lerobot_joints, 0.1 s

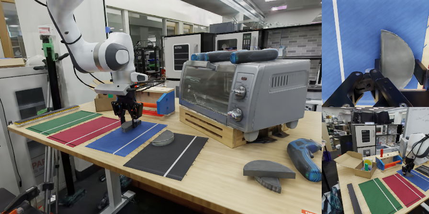R joints 19 24 -7 -122 5 146 5, 561 122 17, 0 0 -100, -5 100 0, 50. Camera -16 -410 305, 81 52 -28, 53 -85 -5
{"j1.pos": 19.0, "j2.pos": 24.5, "j3.pos": -6.6, "j4.pos": -121.7, "j5.pos": 5.0, "j6.pos": 146.5, "j7.pos": 4.7, "grip.pos": 59}

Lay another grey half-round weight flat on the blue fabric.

{"j1.pos": 18.9, "j2.pos": 24.3, "j3.pos": -6.7, "j4.pos": -121.9, "j5.pos": 5.0, "j6.pos": 146.5, "j7.pos": 4.6, "grip.pos": 80}
